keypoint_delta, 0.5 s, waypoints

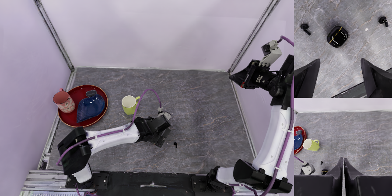R 345 509 430, -36 40 84, 91 35 22, 0. L 48 842 301, 28 88 38, 83 -2 -56, 73. Camera 939, 1 84 54, 100 -1 0

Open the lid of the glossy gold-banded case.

R500500500500500500500500500 L532515476441499588403470505
